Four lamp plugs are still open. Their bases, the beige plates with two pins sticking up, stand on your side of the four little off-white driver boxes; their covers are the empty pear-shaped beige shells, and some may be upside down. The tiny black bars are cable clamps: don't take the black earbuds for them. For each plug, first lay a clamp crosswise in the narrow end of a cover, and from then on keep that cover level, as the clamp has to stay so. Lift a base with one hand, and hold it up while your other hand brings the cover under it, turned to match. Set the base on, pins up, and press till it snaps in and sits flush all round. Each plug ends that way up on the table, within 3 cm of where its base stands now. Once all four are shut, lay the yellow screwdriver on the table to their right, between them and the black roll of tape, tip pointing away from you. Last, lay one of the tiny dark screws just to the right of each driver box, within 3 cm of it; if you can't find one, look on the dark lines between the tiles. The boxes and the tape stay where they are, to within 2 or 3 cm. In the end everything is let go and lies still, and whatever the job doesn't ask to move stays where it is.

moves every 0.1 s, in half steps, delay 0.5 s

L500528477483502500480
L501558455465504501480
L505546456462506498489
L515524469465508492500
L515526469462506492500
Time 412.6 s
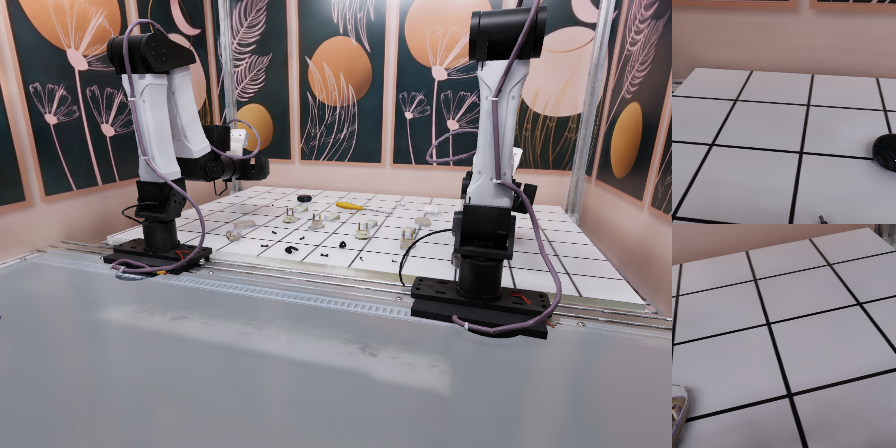C516 R597545473550523584585509447093 L440538533519514597598501480093

L515532463456506492500
L513528459455504491500
L511526459452502491500
L509526458449500491500
L508524453446498491500
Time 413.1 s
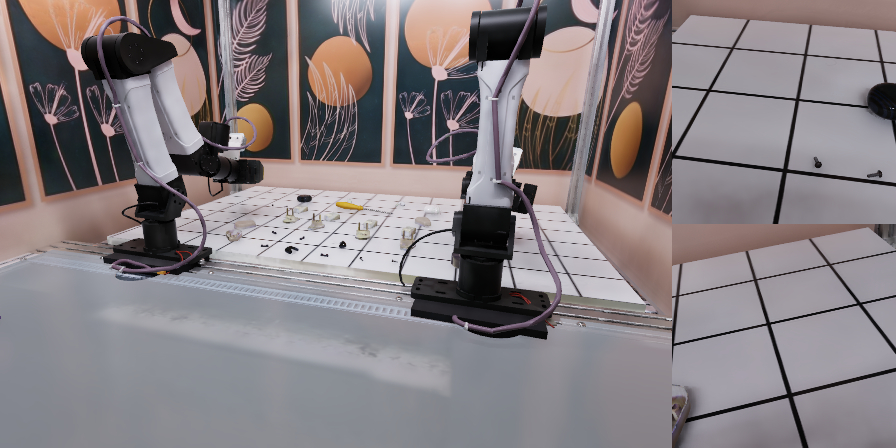C516 R597545473550523584585509447093 L439543527520528594598497480073

L505524448442494489500
L504522443439492489500
L501534438429486493500
L500544431421484496500
L498542424415478499500
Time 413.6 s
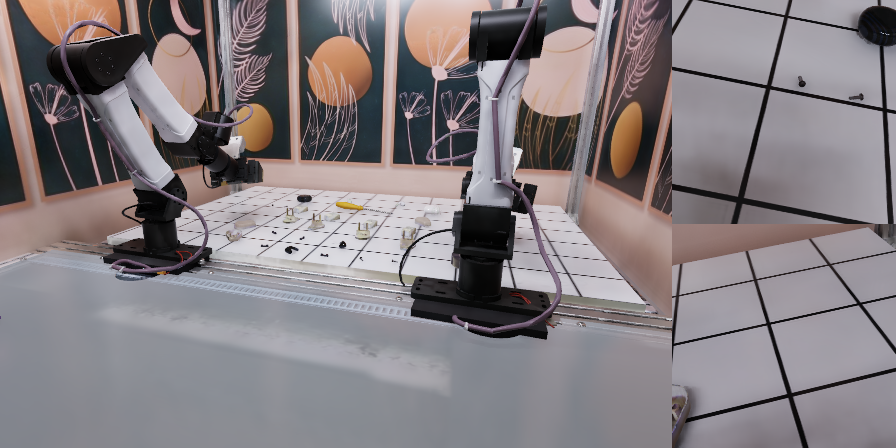C516 R597545473550523584585509447093 L439548520521550584598488482073

L494536416414474500500
L494522414414466503500
L494514411414462506500
L497512414415456510500
L496508415418452513500
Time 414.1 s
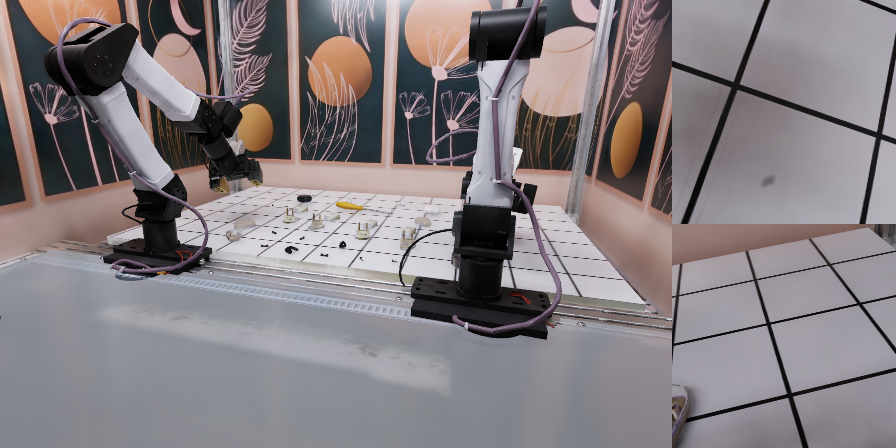C516 R597545473550523584585509447093 L439553512518577561598480497073

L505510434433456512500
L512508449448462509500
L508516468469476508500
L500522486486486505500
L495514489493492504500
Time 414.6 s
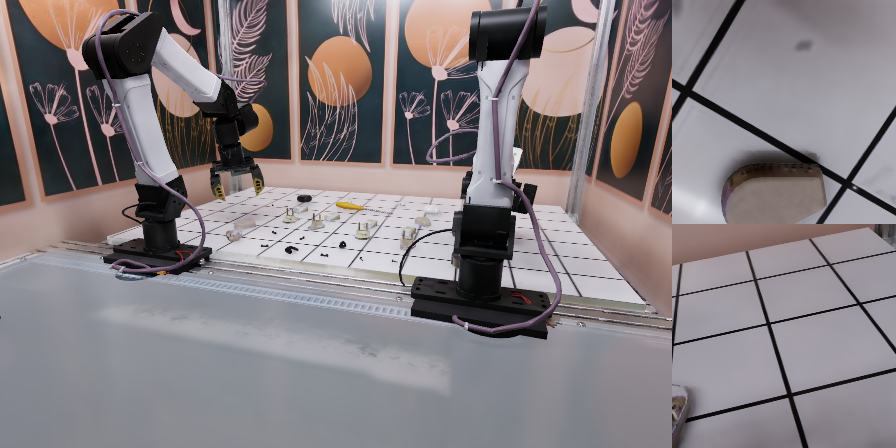C516 R597545473550523584585509447093 L440557501508598521596487526073

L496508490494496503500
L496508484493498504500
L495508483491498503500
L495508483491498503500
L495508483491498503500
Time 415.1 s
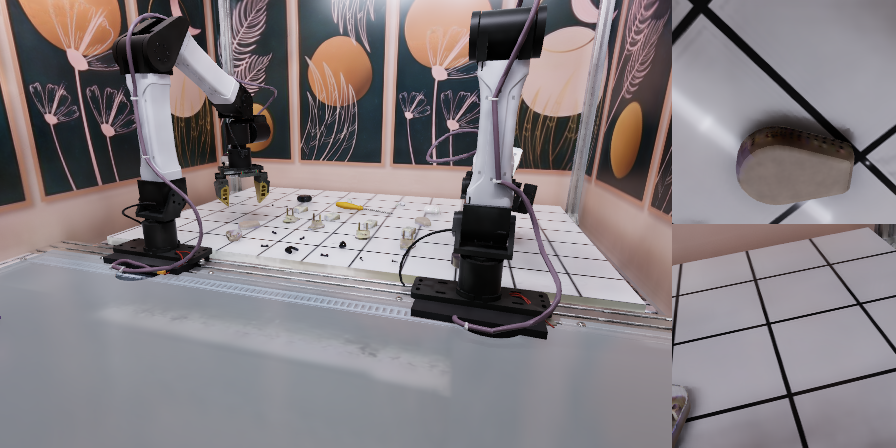C516 R597545473550523584585509447093 L442560497503600501590497544073

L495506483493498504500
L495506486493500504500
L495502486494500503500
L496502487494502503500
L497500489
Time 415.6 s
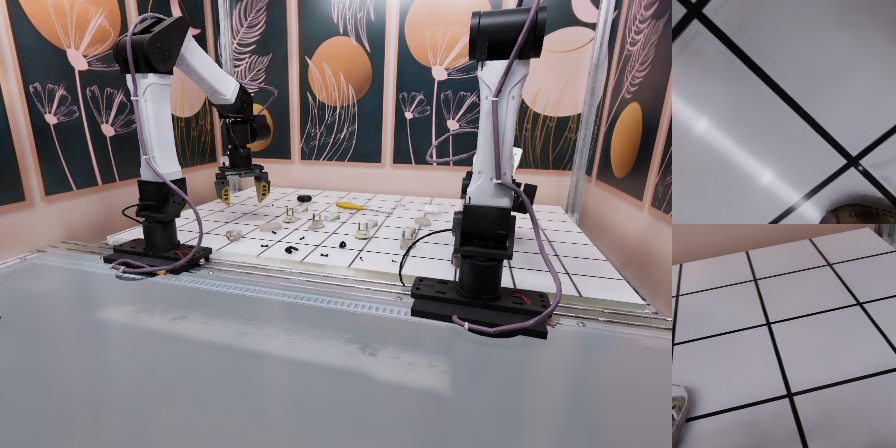C516 R597545473550523584585509447093 L442561498503600501589497545073

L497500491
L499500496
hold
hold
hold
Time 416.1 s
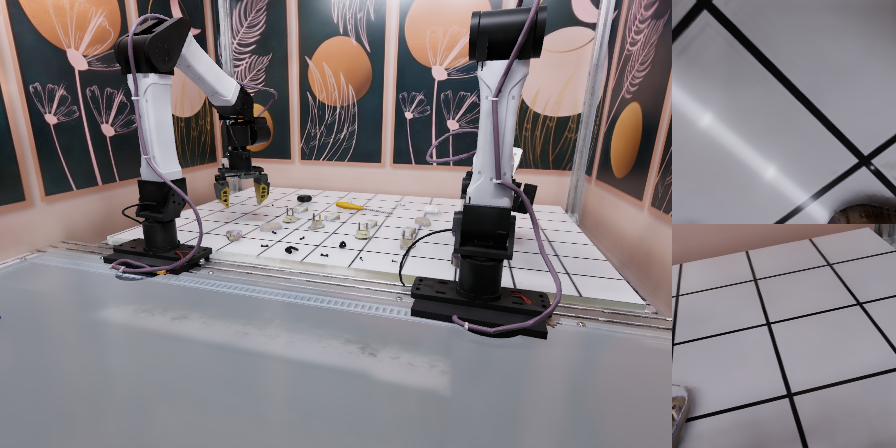C516 R597545473550523584585509447093 L442561496502600499589499545073

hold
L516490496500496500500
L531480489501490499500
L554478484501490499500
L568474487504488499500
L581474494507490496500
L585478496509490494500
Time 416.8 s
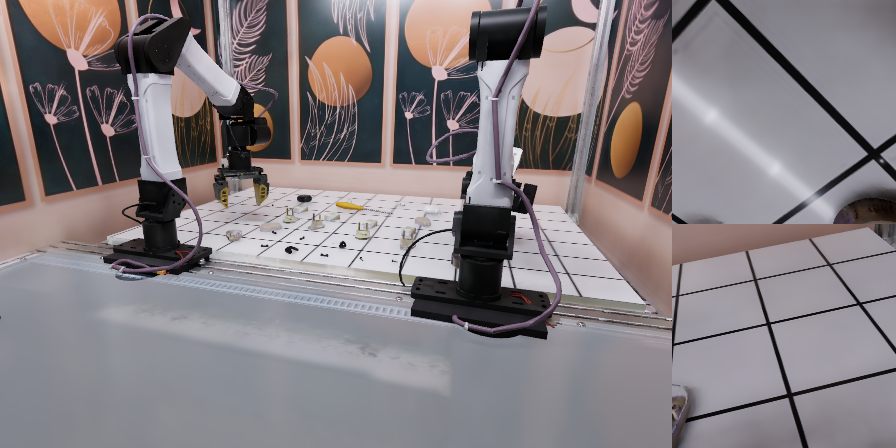C516 R597545473550523584585509447093 L442561495501600498589500545073

L561498497504492496500
L537514498503496497500
L520512509503496497500
L515506513504496496500
L514502514506496494500
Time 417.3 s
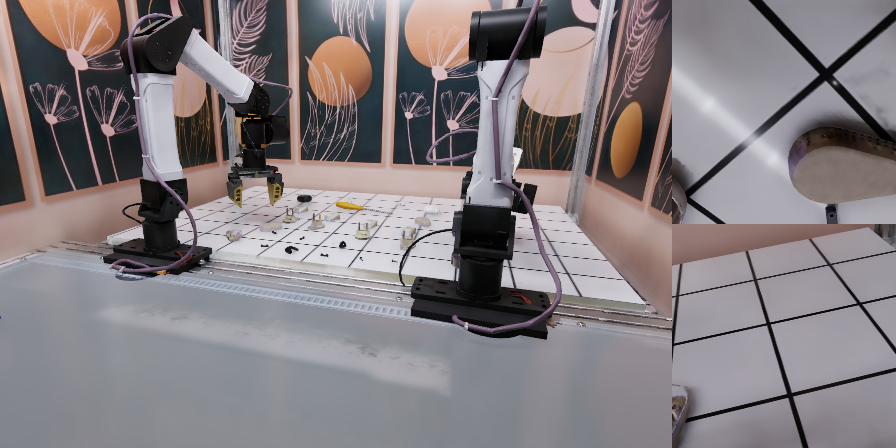C516 R597545473550523584585509447093 L453560490500600497589501545073

L514500514506496494500
L514500514506498494500
L514500514506498494500
L513500513506498494500
L508500509
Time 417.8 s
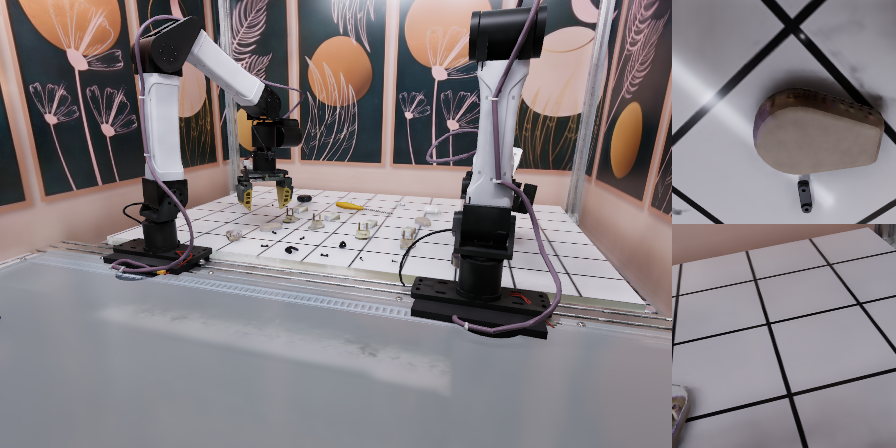C516 R597545473550523584585509447093 L457561487499600495589503545073

L506498506
hold
hold
hold
hold
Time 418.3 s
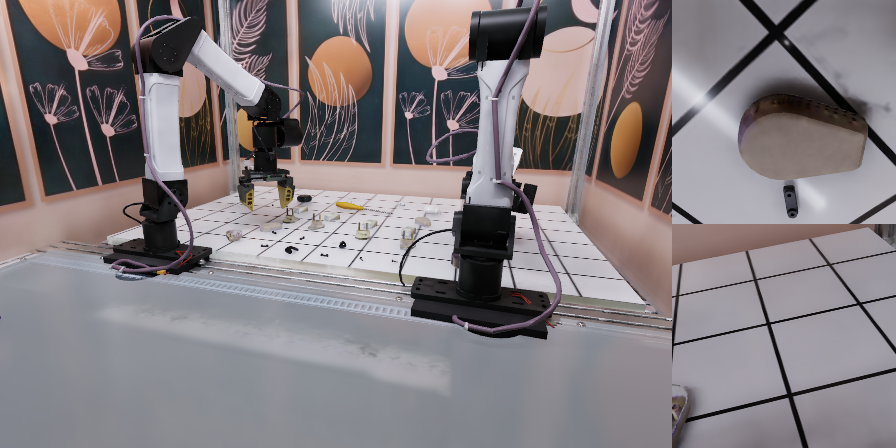C516 R597545473550523584585509447093 L458562488500600497589501546073

L503512503501506499500
L506524509506512497500
L504536507504514499500
L503542503501518501500
L503542503501518501500
L503540503501520501500
L500540503501518501500
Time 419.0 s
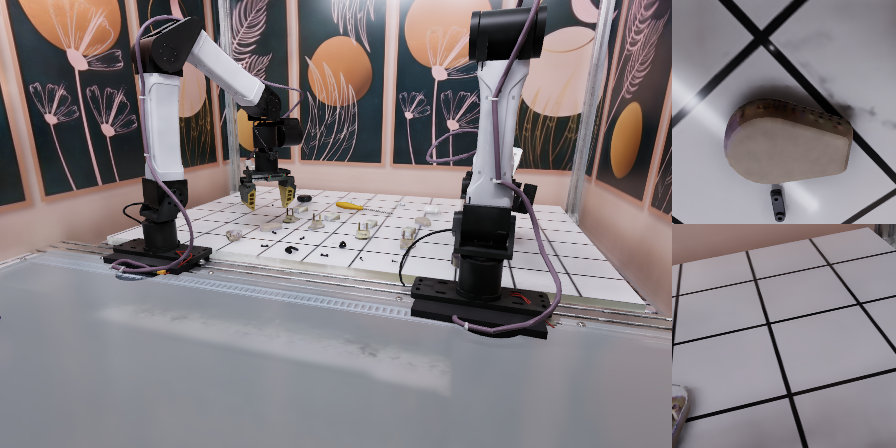C516 R597545473550523584585509447093 L459562489502600499588499547073

L499540501501518501500
L497532500500514500500
L496524499499510501500
L497514500499508501500
L497510500499506501500
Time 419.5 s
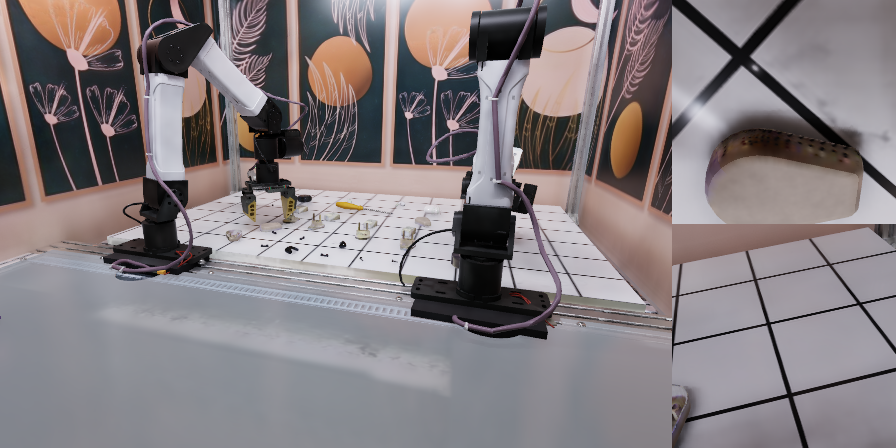C516 R597545473550523584585509447093 L460569489502600499592499540073

L496508499
L494506497
L494506497
L494506497
L494506497
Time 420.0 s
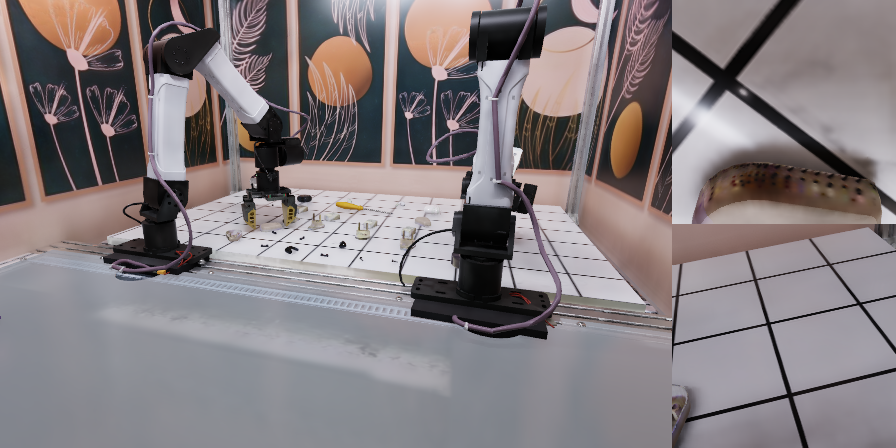C516 R597545473550523584585509447093 L460574489502600498593499536073

L496504499
hold
hold
hold
L500500500500500500460
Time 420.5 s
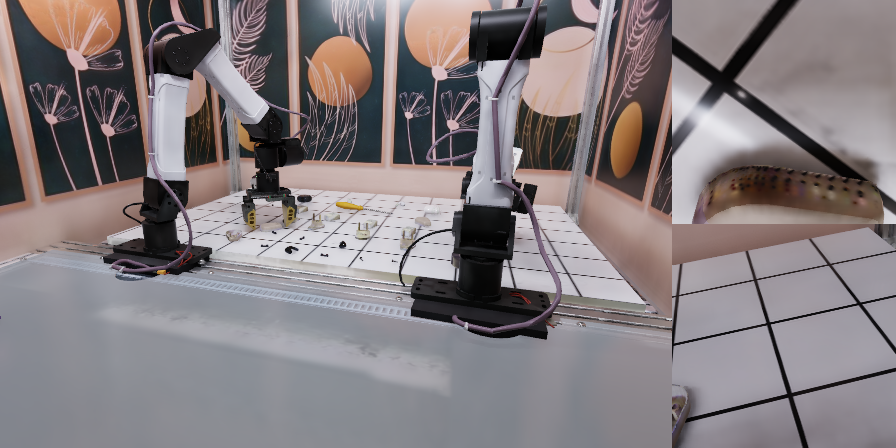C516 R597545473550523584585509447093 L459574489502600498594499535073

L500500500500500500460
L500500500500500500460
L500500500500500500460
L500500500500500500460
hold
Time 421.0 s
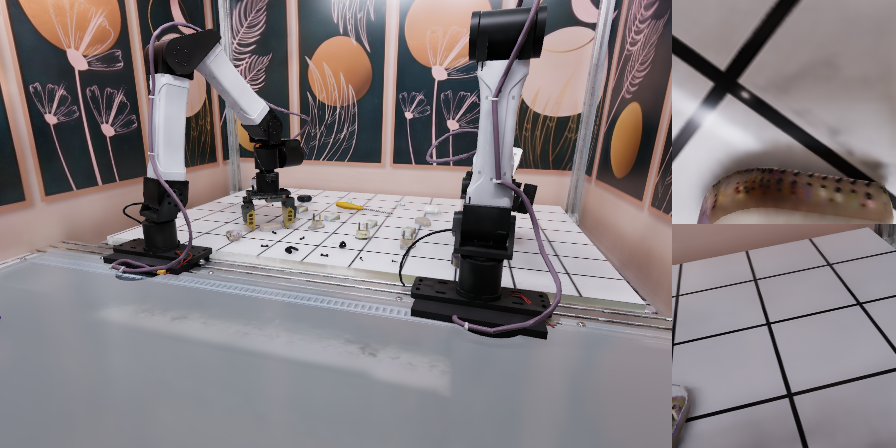C516 R597545473550523584585509447093 L459575489501600498594500533064

hold
L490454493501498501490
L480410486500496503490
L497392500506496492490
L522386520514496480490
L570410515521508452490
L605430502522518431490
L622422493531530411490
